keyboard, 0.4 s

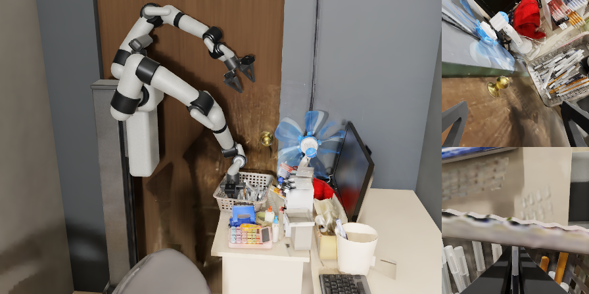R 52 884 1718, 2 98 -20, -99 5 14, 6. L 108 417 1895, 56 83 -7, -60 34 -72, 89. Camera 909, 0 34 94, 100 0 0

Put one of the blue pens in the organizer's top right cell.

R> r9 s1 x2
